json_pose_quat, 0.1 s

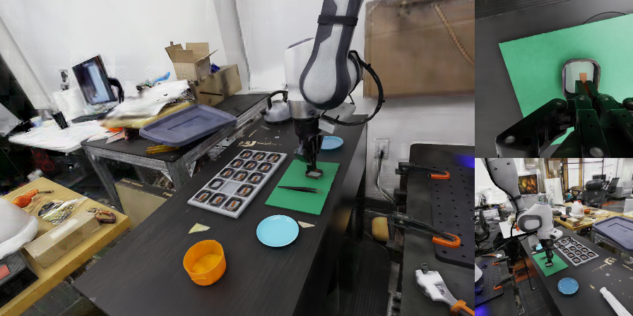R 432 -85 35, 0 1 -100, 20 98 0, 5. Camera 225 530 450, 54 -70 -47, -84 -50 -22
{"arm": {"position": [0.432, -0.085, 0.035], "rotation": [0.003, -0.102, -0.995, -0.002], "gripper": 0.005}}

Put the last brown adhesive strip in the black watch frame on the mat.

{"arm": {"position": [0.433, -0.087, 0.031], "rotation": [0.003, -0.110, -0.994, -0.002], "gripper": 0.019}}
